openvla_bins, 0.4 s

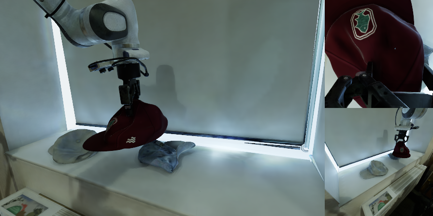R -102 10 612, 5 96 27, 14 -28 95, 73. Camera 338, -6 -98 -21

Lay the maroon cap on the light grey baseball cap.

104 124 142 128 128 128 97
